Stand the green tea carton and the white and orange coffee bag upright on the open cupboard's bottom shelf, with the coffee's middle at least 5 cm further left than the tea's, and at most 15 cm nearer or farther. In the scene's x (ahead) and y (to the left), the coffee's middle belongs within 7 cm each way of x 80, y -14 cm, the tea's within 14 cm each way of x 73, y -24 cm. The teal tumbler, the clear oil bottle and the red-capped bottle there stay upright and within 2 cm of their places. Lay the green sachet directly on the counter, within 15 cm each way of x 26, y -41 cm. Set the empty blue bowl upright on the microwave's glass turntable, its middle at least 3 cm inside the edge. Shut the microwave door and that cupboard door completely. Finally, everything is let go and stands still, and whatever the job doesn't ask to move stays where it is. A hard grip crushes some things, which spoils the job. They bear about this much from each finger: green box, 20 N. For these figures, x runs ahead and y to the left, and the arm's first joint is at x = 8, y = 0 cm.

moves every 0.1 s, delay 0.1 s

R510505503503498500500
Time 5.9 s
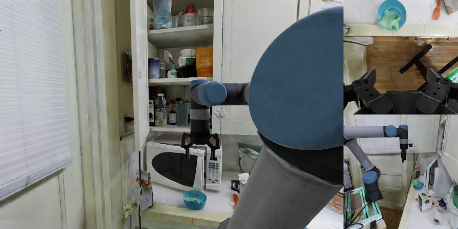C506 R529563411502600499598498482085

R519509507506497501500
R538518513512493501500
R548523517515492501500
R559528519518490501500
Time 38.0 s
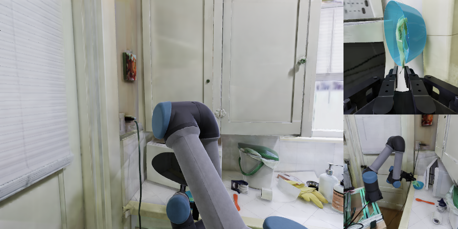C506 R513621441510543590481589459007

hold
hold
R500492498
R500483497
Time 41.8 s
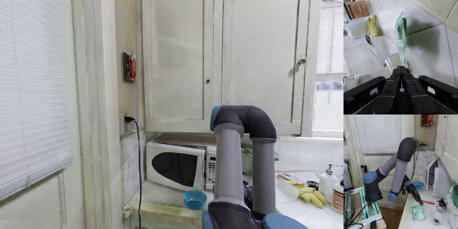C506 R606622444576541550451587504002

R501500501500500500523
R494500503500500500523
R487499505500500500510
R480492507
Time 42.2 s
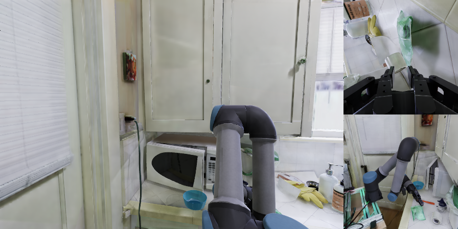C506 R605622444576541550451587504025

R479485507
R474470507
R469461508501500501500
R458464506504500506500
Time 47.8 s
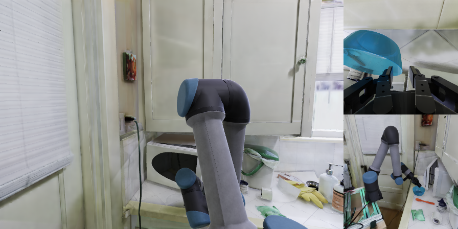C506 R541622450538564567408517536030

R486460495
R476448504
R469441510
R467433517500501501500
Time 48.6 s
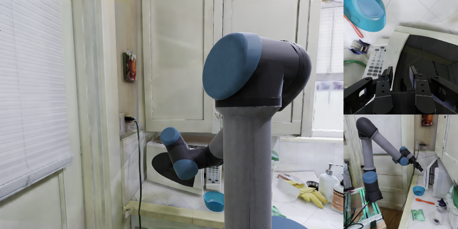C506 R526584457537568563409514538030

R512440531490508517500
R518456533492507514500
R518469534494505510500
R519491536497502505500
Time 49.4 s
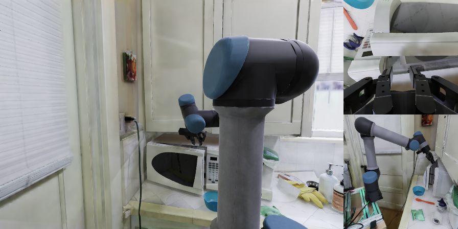C506 R537566480526583549411500546030

R503523506
R501515502
R501508501
hold
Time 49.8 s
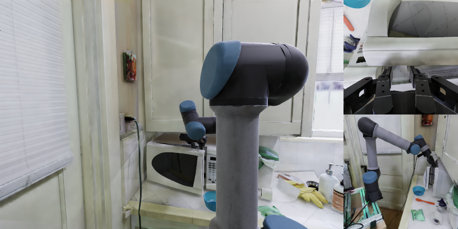C506 R537573481526583550411500546030

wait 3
R497501494
R494500489
R490500481500502500500
R488499478500503500500
R482499470500505500500
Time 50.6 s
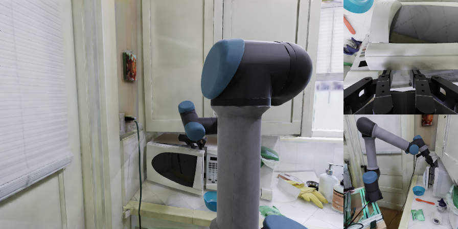C506 R535573476527583549412500548030

R478499466500505500500
R472499460500507500500
R469499459500507500500
R465498459500507500500
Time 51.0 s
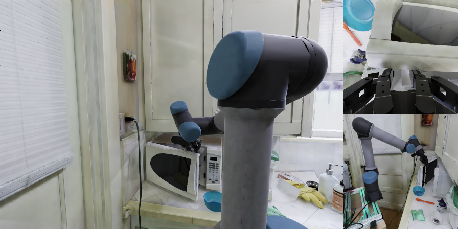C506 R528573466530583547415500553030

R463499460501507500500
R460499463501507500500
R458498465501508500500
R456497469500507500500
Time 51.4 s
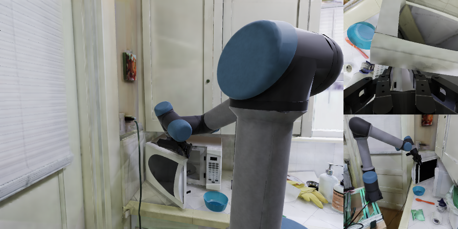C506 R515574452534583544421500561030

R455498470500507500500
R457499475500506500500
R460499479500506500500
R467498485500505500500
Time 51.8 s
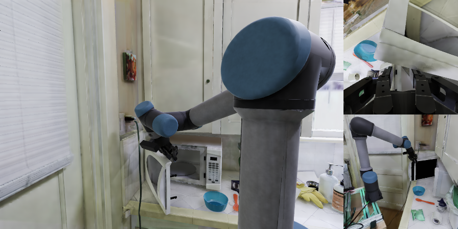C506 R499573442538583541426500568030

R471498488500504500500
R483499493
R492499497
hold
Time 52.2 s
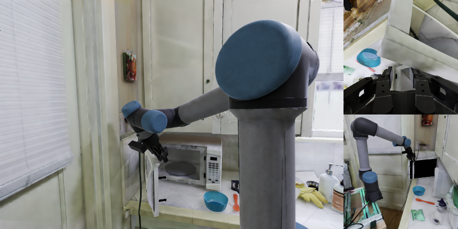C506 R491573438540583539430500571030

hold
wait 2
R513499503
R526498507
R548503512501499499500
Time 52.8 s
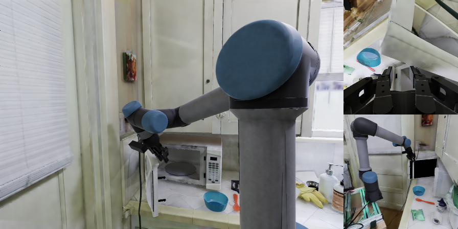C506 R493573439540583539430500571030

R559508515501497498500
R563527512503492494500
R557541509504487491500
R549558504506482488505
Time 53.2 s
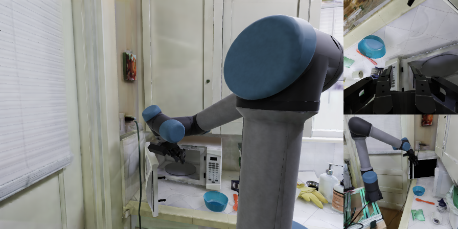C506 R515581443541579545424503565030

R546564504506480487505
R543567502507480486505
R542566502506481486500
R533552501505485489500
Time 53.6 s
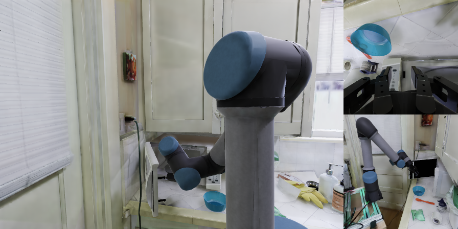C506 R529601444540570560412510547035

R525541501503488491500
R513520500502494496500
R506510499500498498500
hold
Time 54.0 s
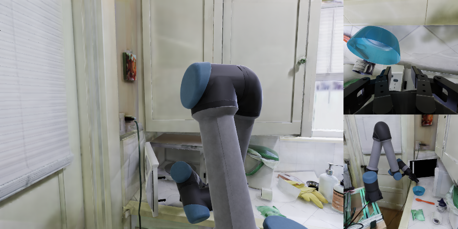C506 R537614445538563568408517536035

hold
hold
hold
R504508505
R508516509
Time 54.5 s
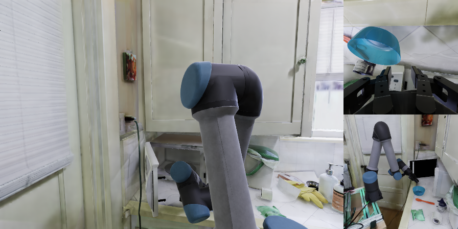C506 R537614445538563567408517536035

R510521512
R508519511
R506517511
R505516510
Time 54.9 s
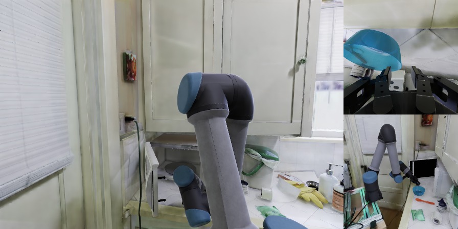C506 R540621449538563567408517536035

R503510506500500500465
R502505503500500500465
R501501501500500500466
R501501501500500500482
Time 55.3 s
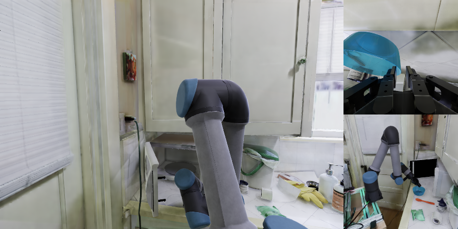C506 R541624450538563567408517536011

hold
hold
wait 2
R495488502
R491476505500499500496
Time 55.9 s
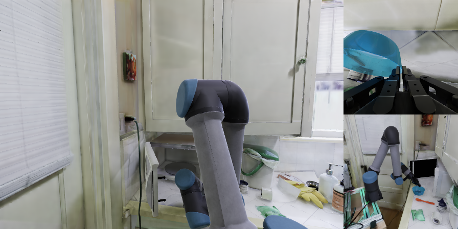C506 R541623450538563567408517536004

R476464513500493500496
R466463519500488500496
R447465529500479500496
R439469535500474500496
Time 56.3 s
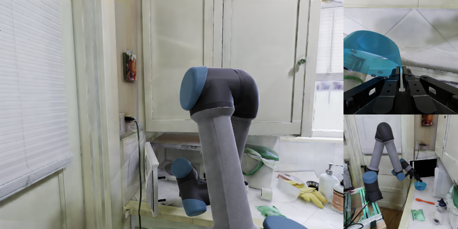C506 R532613456532564570405517527005

R439477545501472500496
R447483550501474500496
R460492558501478500496
R468497562500481500496
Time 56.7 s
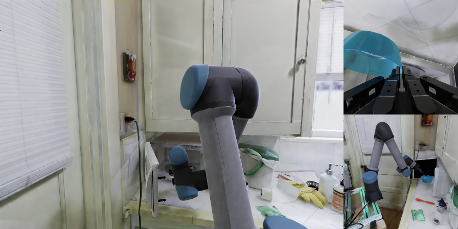C506 R512605472508563577402517495005

R478502561500487500496
R483503558500490500496
R488504553500494500496
R491504551500496500496
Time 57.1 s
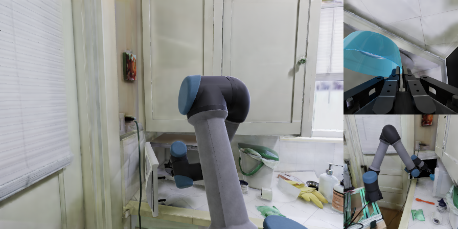C506 R504605494494563577404517479005

R493504548
R494504549
R495506541
R496507533
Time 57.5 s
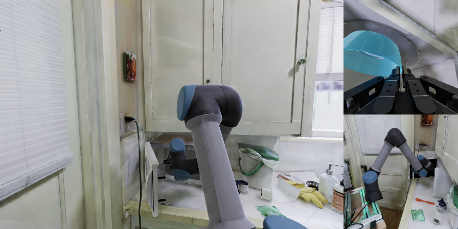C506 R501607511493563577404517477005

R499510518
R500511512
R500508504
R500503502
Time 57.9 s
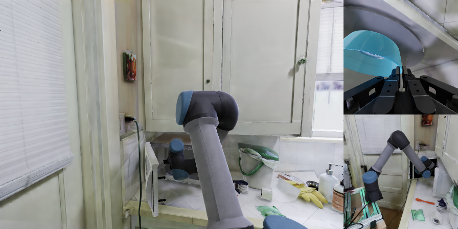C506 R501610518493563577404517477005

hold
hold
R500501499499500500526
R500501499499500500526
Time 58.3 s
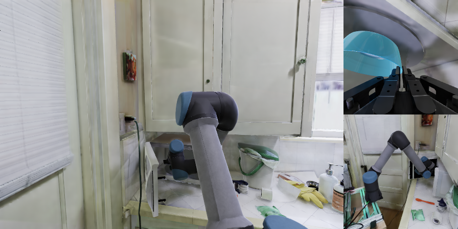C506 R501610519493563577404517477005

R501494489499500500526
R502485480500500500513
R503479464
R503479456
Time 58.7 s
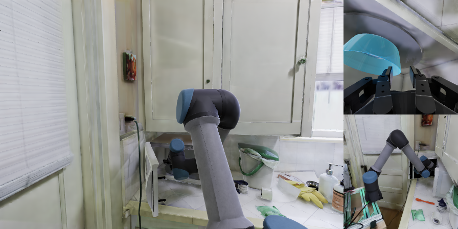C506 R502608514493564577404517477030

R504479440500500499500
R505478430
R506470425500500494500
R506463428500499490500
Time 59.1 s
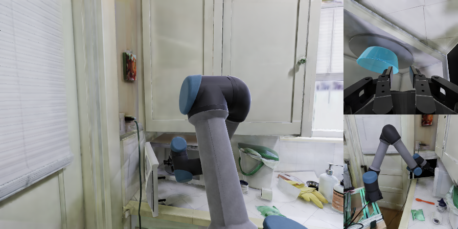C506 R504602493494564576405519477030

R506454432499498484500
R506451433499498482500
R506448435498498480500
R506449435498498480500
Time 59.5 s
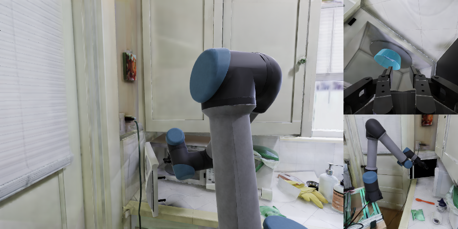C506 R506586468505566575410536475030

R500452438498497480500
R494455440498497481500
R476463449497495482500
R463468457495493483500
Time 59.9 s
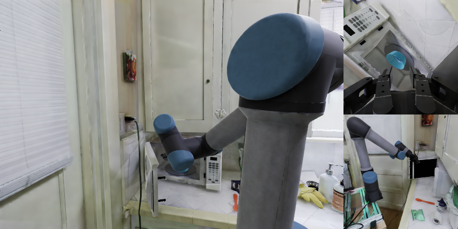C506 R506570447519565573423556470030

R442477467494491483500
R431482472493490483500
R424487475493490484500
R426487476493490485500
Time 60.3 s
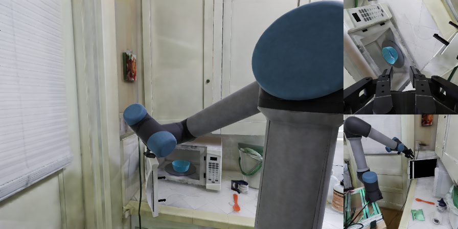C506 R486563435526566570440568458030

R439495480495491487500
R451501484496493490500
R473521491497496494540
R485533495498498497540
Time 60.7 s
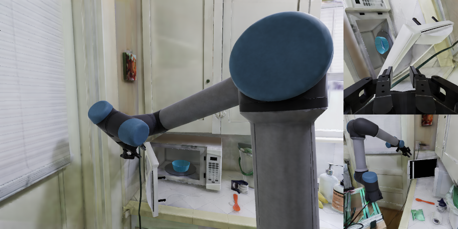C506 R465562429529567568456573448031

R499548498500499498540
R502551499500499499540
R504547499500499500528
R503539500500499500515
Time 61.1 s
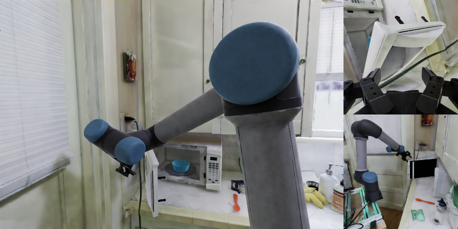C506 R464578428530567568458573446076

R502521500
R501509500
hold
hold
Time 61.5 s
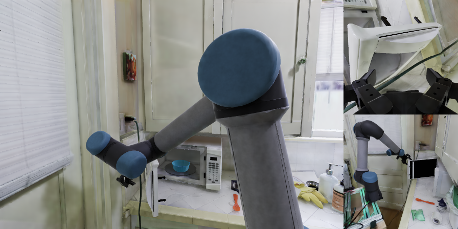C506 R465585428530567568458573446085

R507500501
R514500503
R521500504
R522499503
R528498503500499500500
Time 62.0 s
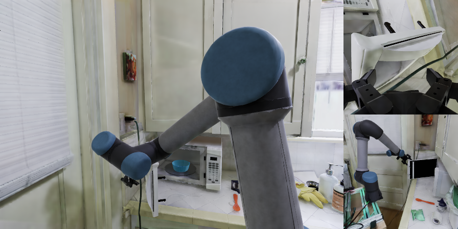C506 R470586429530567568458573446085

R533498504
R542498508500498501500
R547498511500498501500
R552498515500497501500
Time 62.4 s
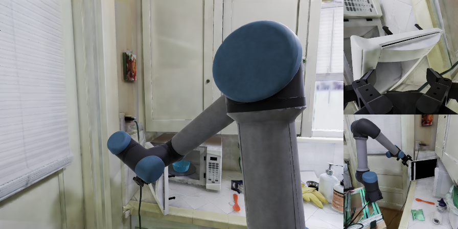C506 R482586431528567569459573445085

R553498517500497500500
R552498521
R551498524500497500500
R548499527
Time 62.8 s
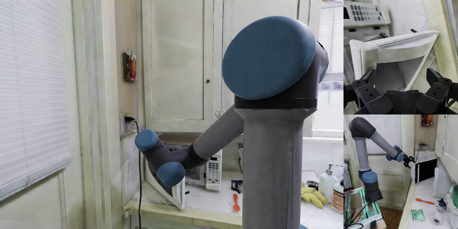C506 R501585438526567569461573444085

R548499529501497500500
R545499532501498500500
R544498534501497500500
R538498535
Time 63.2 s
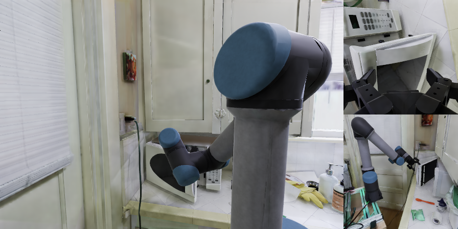C506 R518585449524567570463573443085

R535499534500498500500
R530500533500498500500
R527500532
R522499529500498500500
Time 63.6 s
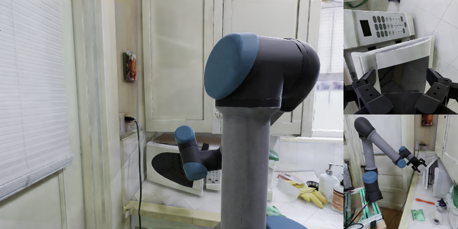C506 R530585461522567571464573442085

R519499527
R515499523
R512499520500499500500
R508498514
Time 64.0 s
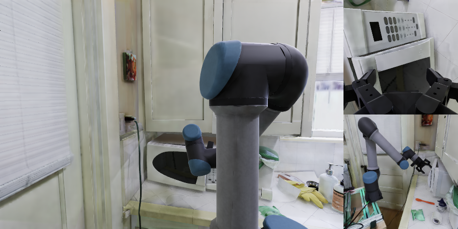C506 R537586470521567571465573441085

R506498511
R504499508
R503499508
R502499505
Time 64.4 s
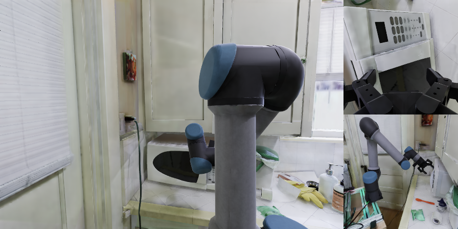C506 R539585474520567571466573441085

R501499503
hold
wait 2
R498496491
R496494482
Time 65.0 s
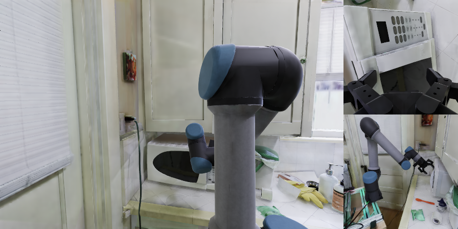C506 R539585474520567571466573441085

R493488465
R491485456
R489480448
R489479448
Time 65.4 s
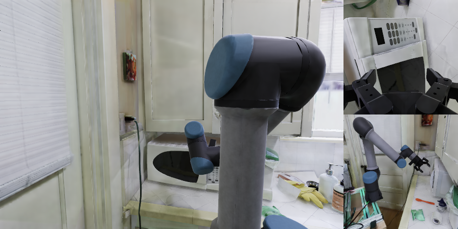C506 R537581462521567571466573441085

R491482458
R493487468
R496495483
R497498491
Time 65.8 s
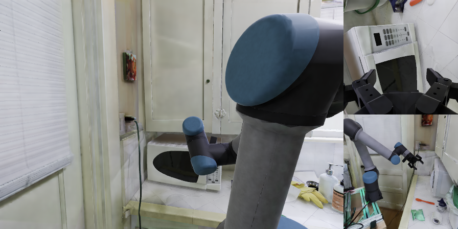C506 R534575449520567571466573441085

R499501498
R499500498
R499501498
R499501498
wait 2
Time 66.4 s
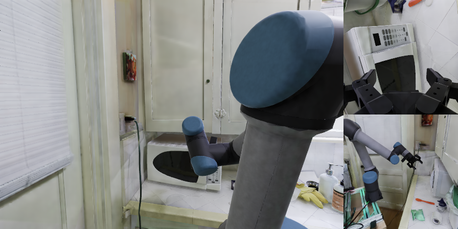C506 R534575448520567571466573441085

hold
hold
hold
hold
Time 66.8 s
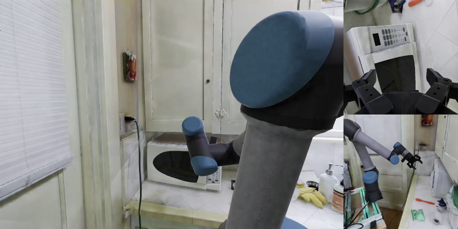C506 R534575448520567571466573441085

hold
hold
hold
hold
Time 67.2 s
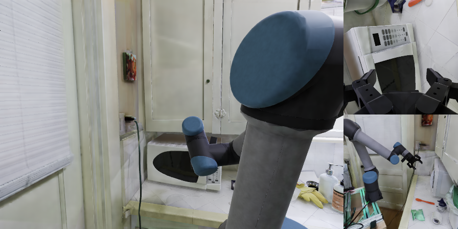C506 R534575448520567571466573441085

hold
hold
hold
hold
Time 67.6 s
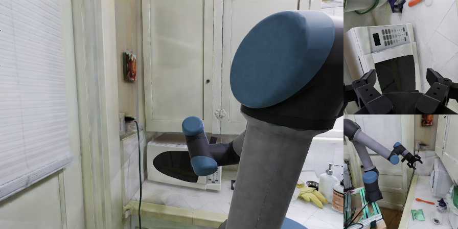C506 R534575448520567571466573441085

done
